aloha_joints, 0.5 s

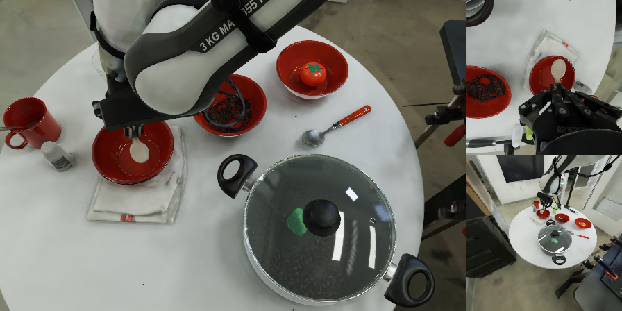R joints -4 65 2 -70 10 147 54, 796 -19 121, 23 13 -97, 87 41 26, 11. Camera 580 302 667, 5 -46 -89, -100 -7 -2
[-0.070, 1.127, 0.030, -1.225, 0.166, 2.566, 0.943, 0.12]

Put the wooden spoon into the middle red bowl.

[-0.074, 1.317, 0.037, -1.010, 0.161, 2.569, 0.923, 0.00]
